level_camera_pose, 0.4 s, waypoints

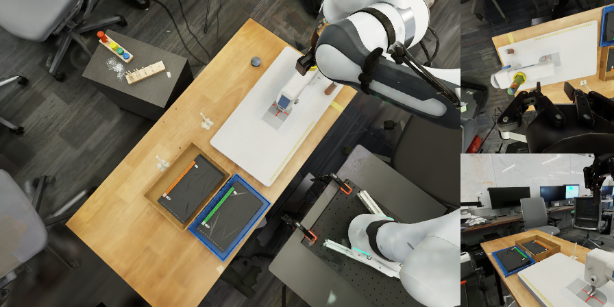R 228 639 375, 1 100 3, -78 3 -62, 56. Camera 1007, 0 98 19, 100 0 0
R557660344501600503422503438056

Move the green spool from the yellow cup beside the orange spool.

R569661365500600500438499421056
